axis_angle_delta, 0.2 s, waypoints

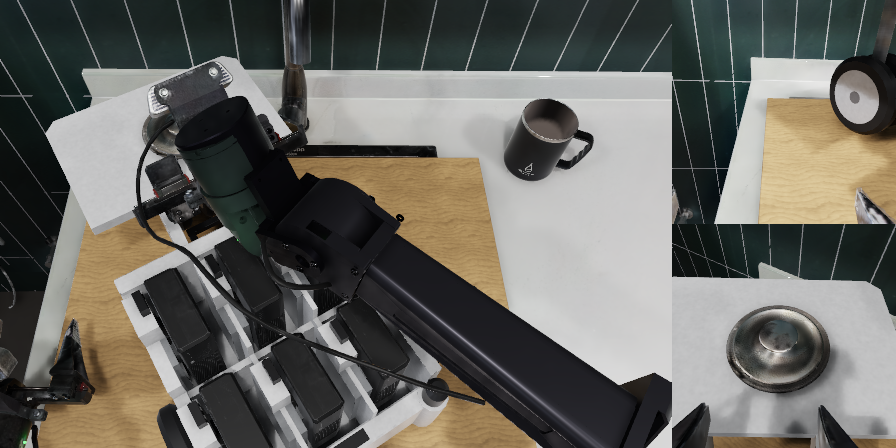R 377 84 283, 75 44 -49, 51 -86 1, 55. L 252 294 104, 100 -5 -6, -4 -100 6, 88. Camera 7 -26 753, 51 -5 -86, -3 -100 4

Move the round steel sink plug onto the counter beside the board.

right position: 1.0 0.6 -0.1; rotation: 0.28 0.02 -0.96 0.9; gripper: 5.4
